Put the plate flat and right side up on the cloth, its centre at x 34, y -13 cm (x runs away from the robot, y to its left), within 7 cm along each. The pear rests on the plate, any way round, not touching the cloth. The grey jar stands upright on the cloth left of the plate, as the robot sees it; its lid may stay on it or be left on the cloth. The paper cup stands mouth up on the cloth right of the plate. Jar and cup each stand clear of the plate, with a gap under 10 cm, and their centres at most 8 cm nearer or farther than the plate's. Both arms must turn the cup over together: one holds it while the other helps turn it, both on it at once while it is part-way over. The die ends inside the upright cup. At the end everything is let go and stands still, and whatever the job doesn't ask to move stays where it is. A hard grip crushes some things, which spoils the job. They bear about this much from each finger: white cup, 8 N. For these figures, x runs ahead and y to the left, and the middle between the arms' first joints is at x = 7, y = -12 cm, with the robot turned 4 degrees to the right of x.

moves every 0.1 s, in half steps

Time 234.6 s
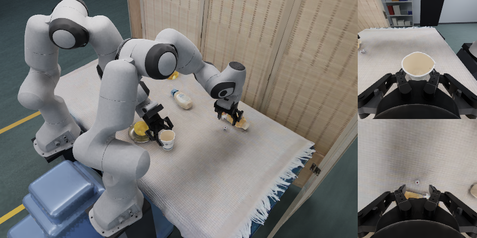C548 R557748474500600500416500554068e473619424 L485753445558557442429500430071e406611463

R496502496 L494498502500500500521
R498500498 L494500502500500500507
L492500502
L494500502
L496500502
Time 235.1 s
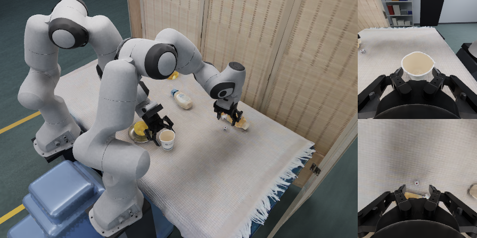C548 R556748474500600500416499555068e473619423 L485753445558557442429500430085e406610463

R504500500
R504502500
hold
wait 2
R504504502500500498474
R504508502500500500474
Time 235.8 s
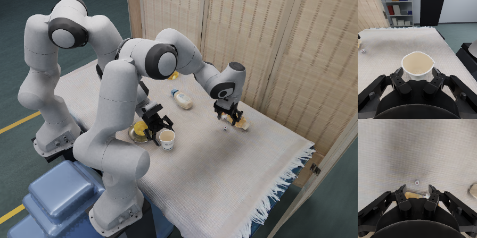C548 R557748474500600501416500555058e473619423 L485753446558557442429500430085e405610463

R504518500500500500476
R506528500498500500492
R506536500
R508542500
R508542502
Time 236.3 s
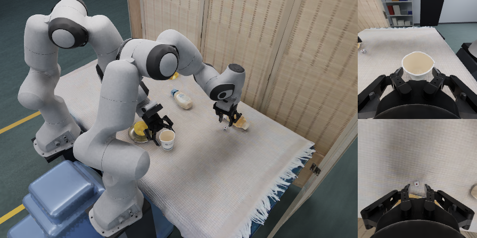C548 R556750474500600501416499555042e474619423 L485753446558557442429500430085e405610463

R508540502
R510538502
R510534504
R510534504
R508534504
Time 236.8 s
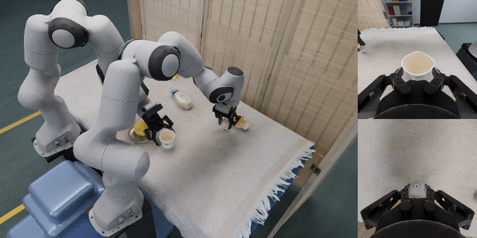C548 R556754473500600500416500555042e475621425 L485753446558557442429500430085e405610463

R508532506
R508530506
R510524506
R510520506
R510518508
